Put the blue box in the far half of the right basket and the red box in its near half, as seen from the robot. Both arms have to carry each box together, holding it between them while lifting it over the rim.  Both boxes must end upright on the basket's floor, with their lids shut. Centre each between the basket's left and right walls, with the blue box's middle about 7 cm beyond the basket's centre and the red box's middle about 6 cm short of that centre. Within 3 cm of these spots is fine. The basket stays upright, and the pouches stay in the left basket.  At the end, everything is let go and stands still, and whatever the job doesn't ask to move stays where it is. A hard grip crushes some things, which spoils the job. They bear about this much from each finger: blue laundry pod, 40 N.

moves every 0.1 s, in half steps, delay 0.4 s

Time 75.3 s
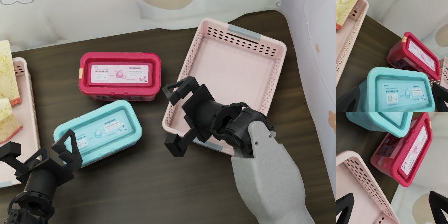C574 R501779335442568544452427549089e571779215 L441778314512548587575438524090e418759159

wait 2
R500516502
R497532504
R498550502
R498556500
R499556492
R502554486
R508536473
R511518461
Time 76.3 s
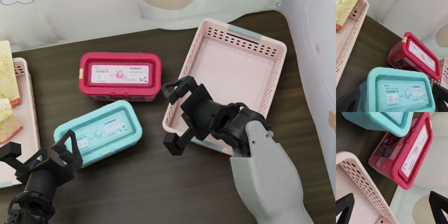C574 R500784337440566545453425547089e571779214 L441778314512548587575438524090e418759159

R511508461
R511508465
R508510473
R507510475
R506512483
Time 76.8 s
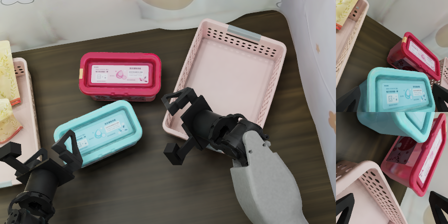C574 R500790333440566545453426547089e573779210 L441778314512548587575438524090e418759159

R504512488
R506498501
R511484510
R509456507
R503432506
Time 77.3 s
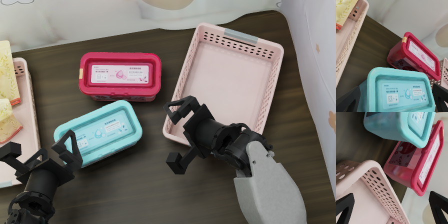C574 R501789329440566546453425546089e575778206 L441778314512548587575438524090e418759159

R473434488508490501500
R449454473512478502500
R463482477508482499500
R469494478508484499500
R465496475510482499500
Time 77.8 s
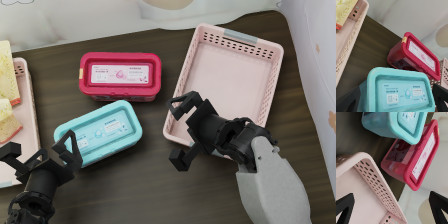C574 R502779329440567545451426546089e574778208 L441778314512548587575438524090e418759159

R463496473508480497500
R470498480506484499500
R478496487506488499500
R478498485506488499500
R480500485506490499500
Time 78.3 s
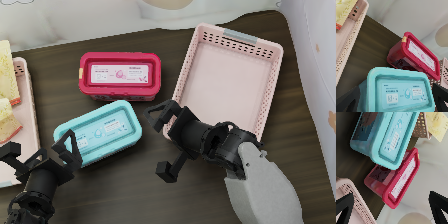C574 R490777322433563538445422532089e575778210 L441778314512548587575438524090e418759159

R489500492504494499500
R493502493502494498500
R491502493502494498500
R489502492504494499500
R489502492504494499500
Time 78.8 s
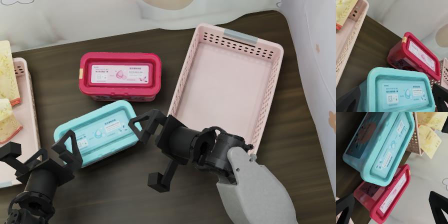C574 R484775318429561535443421521089e577778211 L441778314512548587575438524090e418759159

R489502490502494498500
R495504495
hold
R504504501
R504502501
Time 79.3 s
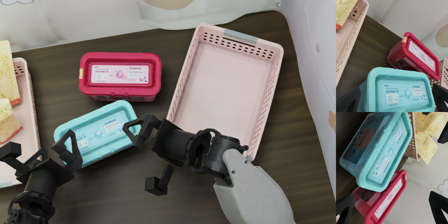C574 R481775316427560533442420517089e577778212 L441778314512548587575438524090e418759159

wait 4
R494516513 L501514510
R488534529 L503528521502498500500
R485546538498500498500 L504538529
R483548540 L502540533506498499500
R481538536498498500500e499500540 L504534531506498499500
R484534532e503500541 L499532526
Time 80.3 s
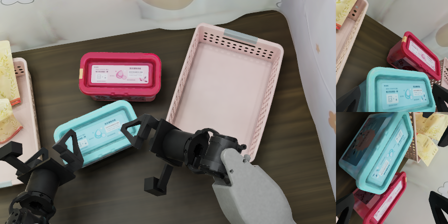C574 R481777317427560532441421516089e577778213 L441780314512549587575438524090e418760160

R490526527 L501522520
R497522524500500498500 L502516518
R490512511 L507508511
R485504506 L513502506
R474498495 L522498501
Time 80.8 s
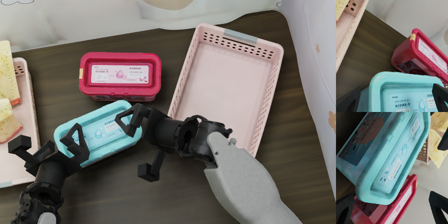C574 R477788326427562530440422515089e576779221 L443790321511547588575438524090e420763165

R469496492 L526496499
R475496493 L518496500
R479496493 L518496500
R475496489 L522496499
R472496486 L527496497
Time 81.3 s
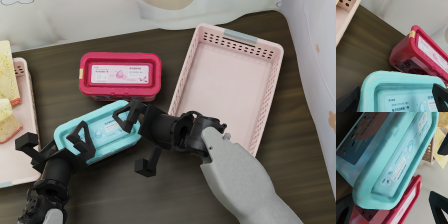C574 R475790327428563530438423515089e575779223 L445791322511547588575439524090e422765167

R468494484 L533494498503504494500
R464494481497498506500 L537494497503504494500
R460492479497498508500 L541494495503504492500
R462490479497496508500 L539494497503506492500
R465490477497494510500e496500501 L539494497503508490500
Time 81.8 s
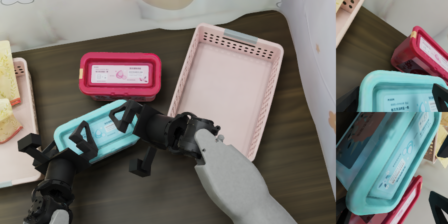C574 R473790328431565533437424516089e573779223 L445791322506547588576441526090e424765167

R467490477497494510500 L539492497503510490500
R467490477496494512500 L539492497503510490500
R467488477496494512500 L538492499503510490500
R467488477496494512500 L538492499503510490500
R467488477496494512500 L538492499503510490500
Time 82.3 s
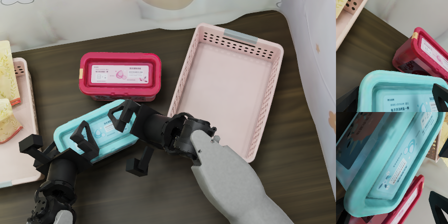C574 R473791328433566534435426517089e572779223 L445791322504547588576442528090e425765167

R467488477496494512500 L539494497503510490500
R467466477496494512500 L541470497503510490500
R465444477496494512500 L541448497503510490500
R463412477496494512500 L541418497503508490500
R458384482500494514500 L538402499503508490500
R457368486502494516500 L540394501506510489500
R457368486502494518500 L544394502506510489500
R469376490500498518500 L558400506504514488500
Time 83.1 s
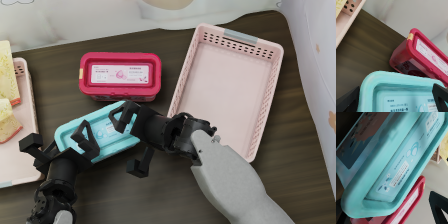C574 R473787326435569532433428519089e571779225 L446785321504548588577442528090e424766167

R480382495500502518500 L571404513504518486500
R501408504502508518500 L591426528504524482500
R515432510504512519500 L604450534502528482500
R510458501502510516500 L601472528502528482500
R512474500500508514500e513502490 L603480528502528482500e532522551
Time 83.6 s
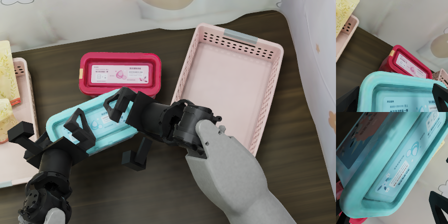C574 R474766327436569534433428520089e566779229 L447765322503549587577443529090e424767172

R518482500500510514500e518502484 L609484533500530482500e537522555
R516484502500510514500 L607484528501528480500
R516482504502510516500 L607478528503528480500
R516482504502510516500 L607482530500530482500
R514484504502510514500 L606486524500530482500
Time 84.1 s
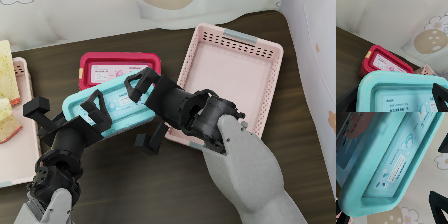C574 R488757335442567547438427528089e567779230 L460759330514551585579442522090e427772186

R513482506502510514500 L605480526501528480500
R517484508502512514500 L611480527501528480500
R515484510502510514500 L610484521499528480500e503502557
R515484510504510513500 L608478522501528480500e496498562
R517484512504510513500 L610478523500530482500
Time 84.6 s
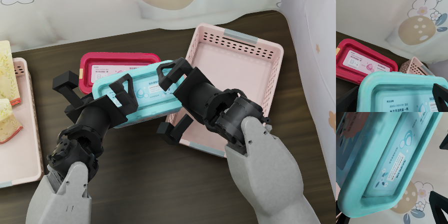C574 R500757340450566556443426536089e570779227 L471759338524552582579440515090e431775199

R511484510504508513500 L605478518500528482500
R515486512504510513500 L609476518499528480500
R520488515504512513500 L614478521499528480500e503492567
R516488514504510513500 L611480515498526482500e492490563
R512486514504510513500 L607474516500526482500
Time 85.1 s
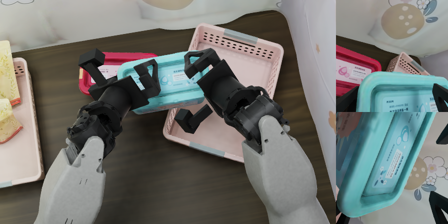C574 R515757346460565565450425544089e572779225 L486760347535554577578438507090e432775213

R512486516504510513500 L606474520498526482500
R512490514505510511500 L607478512498526482500
R518492517505512509500 L612478511498526482500e506486561
R520492519505512511500 L613476515496528481500e499480570
R510490517505508511500 L603474512496526481500
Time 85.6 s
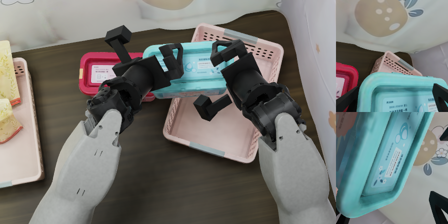C574 R527756351469563571458424550089e573779224 L497759355543555572577437502090e432773226

R508494517505508511500 L601470513498524482500
R512498520503510508500 L606474510498524482500e515482556
R515496520505510509500 L606484504496526481500e507478555
R490490513505502509500 L580480492498520482500
R477496509505498511500 L568480491500516482500
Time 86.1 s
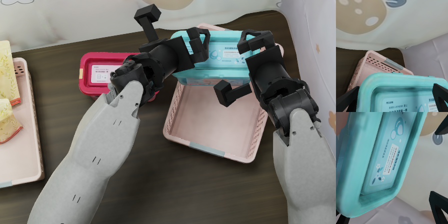C574 R541756356482562576466423554089e574779224 L511759365551556565576435496090e434770241

R481506510505500511500 L570492487500516484500e499490522
R485510510505500509500 L573502485498518484500e497488522
R479508505505498509500 L569498481498518486500
R471504504505496511500 L561486482498516484500
R471506502503496508500 L561488478498516484500
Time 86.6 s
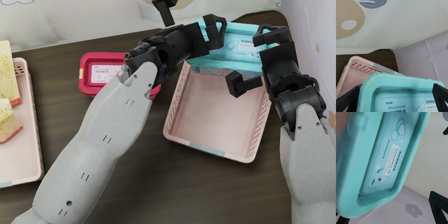C574 R548758359489562578471423557089e573779224 L519761369555556562575434493090e435767249

R472508500503494508500 L560492476498514484500e497494510
R470510500503494508500 L556494473498514486500e493494507
R466510499503494508500 L554492473498514484500
R464504501505494509500 L552484475498514482500
R464500499503492508500 L552482473498514484500
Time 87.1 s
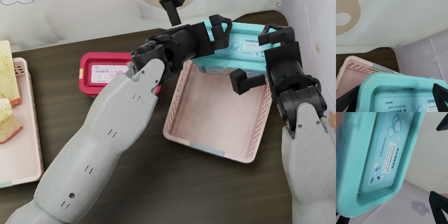C574 R551761361493561579473423557089e573779223 L522765371557557560574434492090e434765251

R464498499503492510500 L552480473500514484500
R464496499503492508500 L552478473500512484500
R464496499503492508500 L552480473498512486500
R464494499503492508500 L552478473498512486500
R464494499503492508500 L552478473498512486500
